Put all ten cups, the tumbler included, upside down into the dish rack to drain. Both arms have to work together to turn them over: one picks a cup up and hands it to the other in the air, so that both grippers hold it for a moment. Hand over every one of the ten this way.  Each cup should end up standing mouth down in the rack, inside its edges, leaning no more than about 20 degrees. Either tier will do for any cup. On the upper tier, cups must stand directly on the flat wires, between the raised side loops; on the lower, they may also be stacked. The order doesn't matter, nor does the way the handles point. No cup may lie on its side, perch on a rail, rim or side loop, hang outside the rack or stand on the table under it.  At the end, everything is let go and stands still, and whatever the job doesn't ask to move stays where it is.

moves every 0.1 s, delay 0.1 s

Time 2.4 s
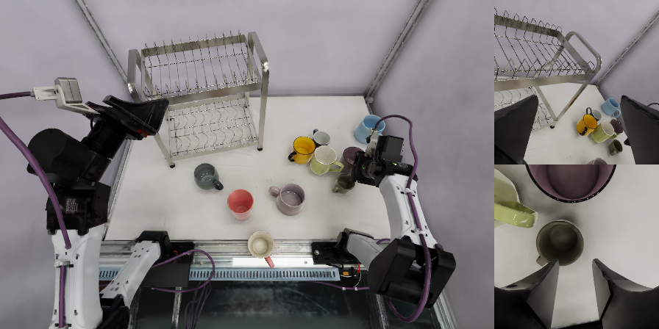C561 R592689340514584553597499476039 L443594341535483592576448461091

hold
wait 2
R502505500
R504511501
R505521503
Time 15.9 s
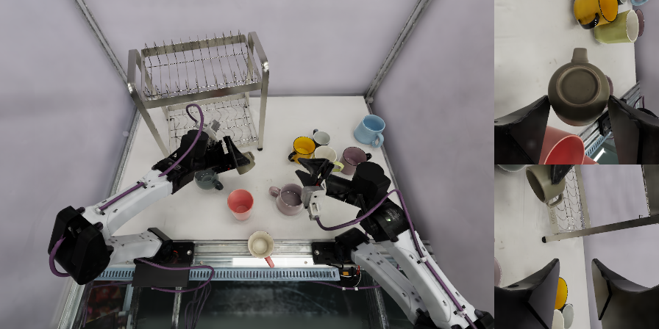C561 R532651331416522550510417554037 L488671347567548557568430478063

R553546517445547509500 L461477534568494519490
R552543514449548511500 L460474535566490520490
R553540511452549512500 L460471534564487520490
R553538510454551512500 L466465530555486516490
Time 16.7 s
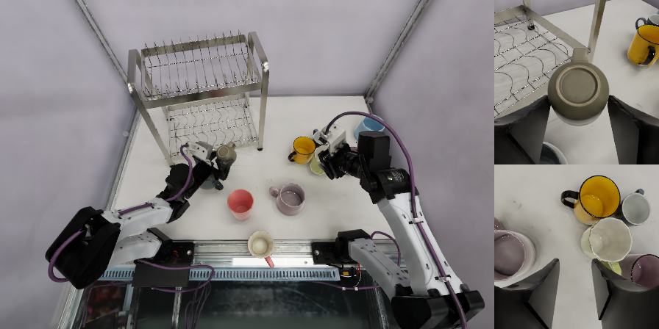C561 R557666344460562568579485560037 L473674357555504584584492446063

R553527503468558511500 L490479508511495501490
R553527503470560510500 L490485507507495501490
R553526502472560509500 L490489506505495501490
R553526501474561507500 L491491505504496501490
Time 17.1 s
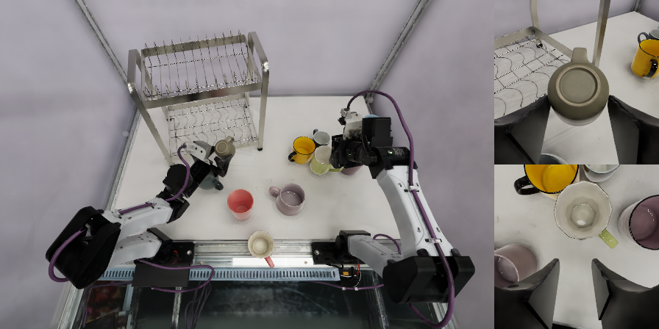C561 R571672350487578561599509509037 L472669358552497585585498447063

R554525500476563506500 L494492503503497500490
R554524499478564504500 L497492502503499499490
R555523498479564502500 L500494500
R554523496481563499500 L501496500
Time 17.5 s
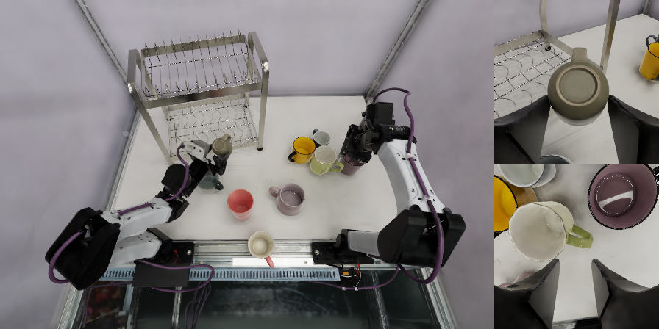C561 R583677357510588546588514454037 L470668359550495586587499450063

R554522494481562497500
R545518489484552495500
R537514485486542495500
R525509480488528494500
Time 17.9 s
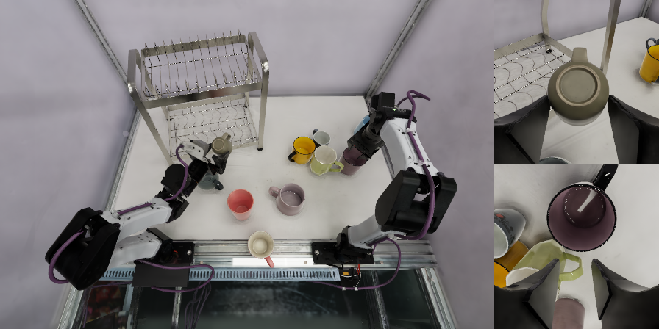C561 R593681362524593529560509421037 L470667359550494586587499450063

R518505478490518495500
R515505478490512495500
R514505477490509495500
R514505478490508495500
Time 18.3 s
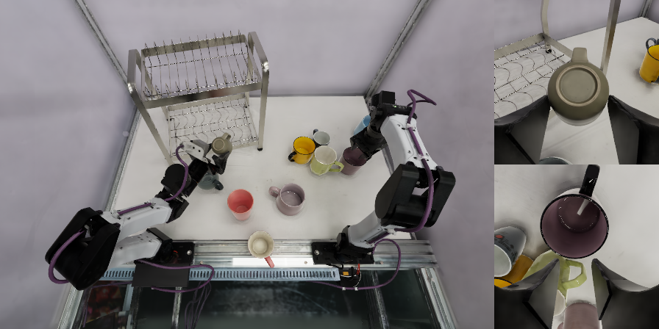C561 R595682362528593524549508413037 L470667359550494586587499450063

R514505478491507495500
R512505481491506495500
R509504485493504496500
R504504490495502497500
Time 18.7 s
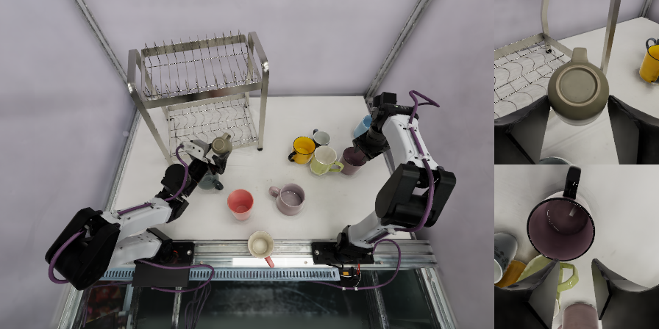C561 R598682359531593518544502410037 L470667359550494586587499450063

R502502494
R501501497
hold
hold
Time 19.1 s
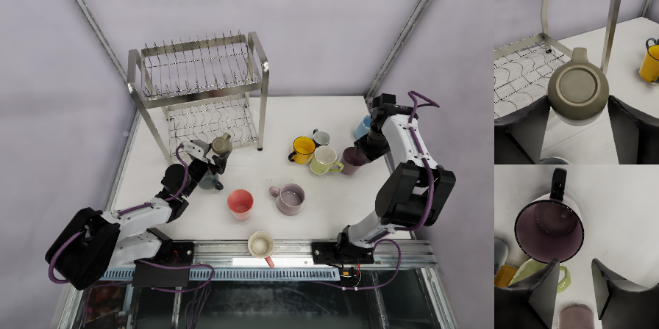C561 R599683357534593514543498410037 L470667359550494586587499450063

hold
hold
hold
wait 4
R499499502
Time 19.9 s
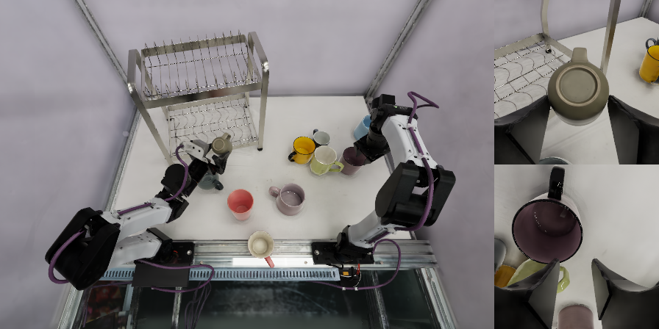C561 R599683356534593513543497410037 L470667359550494586587499450063

R499499502
R499499502
R499499502
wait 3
R501502499 L500501506
R504506498500499500500 L500503511
R507516498 L500505526501499499490
